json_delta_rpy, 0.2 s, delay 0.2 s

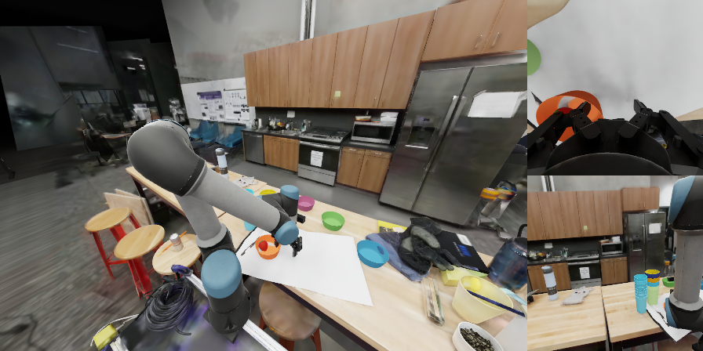R 285 -83 37, -17 -1 -99, -14 -99 4, 85. Camera -202 -306 678, 75 49 -44, 52 -85 -5

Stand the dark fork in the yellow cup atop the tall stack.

{"arm": {"position": {"x": -11.2, "y": 20.1, "z": 36.1}, "rotation": {"roll": 0.3, "pitch": -0.4, "yaw": -0.1}, "grip": 0.53}}
